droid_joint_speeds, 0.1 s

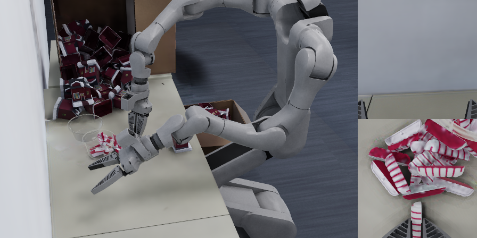R joints 1 -34 -104 -77 85 -62 5, 315 -143 17, 12 13 -98, 71 -70 0, 10. L joints 69 1 1 -101 0 55 1, 503 241 137, 88 3 -47, 1 -100 -3, 119. Base. Camera 491 1695 1333, -16 -82 -56, -98 19 0

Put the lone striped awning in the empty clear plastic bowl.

[0.05, -0.19, 0.17, -0.27, 0.34, -0.12, -0.44, 1.00, 0.00, 0.00, 0.00, 0.00, 0.00, 0.00, 0.00, 0.01, 0.000, 0.000, 0.00]
